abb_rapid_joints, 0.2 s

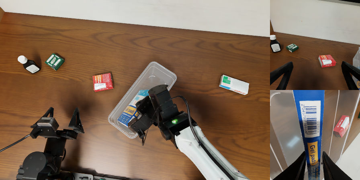R joints 33 93 53 -15 -15 -112, 308 2 89, 31 50 -81, 43 69 59, 27. L joints 0 2 1 -7 -3 -7, 243 260 176, 99 6 -12, 7 -99 11, 89. Camera 156 -1 761, 31 5 -95, 12 -99 -1
T_ROB_R: MoveAbsJ [33.2,93.3,52.7,-15.2,-14.6,-111.6], vmax, fine, tool0;
T_ROB_R: g_MoveTo 26.6;
T_ROB_L: MoveAbsJ [-0.5,1.8,1.4,-7.0,-2.6,-7.4], vmax, fine, tool0;
T_ROB_L: g_MoveTo 89.2;

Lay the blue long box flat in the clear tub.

T_ROB_R: MoveAbsJ [32.6,89.6,55.0,-19.0,-15.4,-112.4], vmax, fine, tool0;
T_ROB_R: g_MoveTo 26.8;
